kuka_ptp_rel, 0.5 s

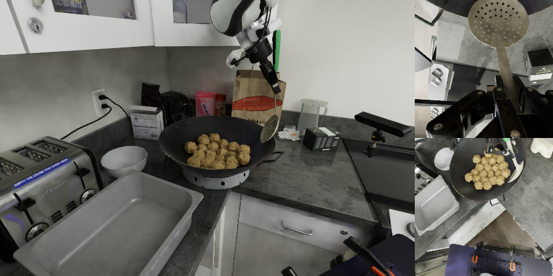R joints 37 19 -45 -100 -17 101 117, 557 -147 331, -26 -45 -86, 85 -52 1, 18. Camera 47 362 492, 80 -39 -46, -44 -90 1

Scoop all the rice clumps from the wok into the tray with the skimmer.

PTP_REL {A1 -0.11, A2 -0.23, A3 0.16, A4 -0.20, A5 -0.20, A6 0.12, A7 0.22}
GRIP(0.0)
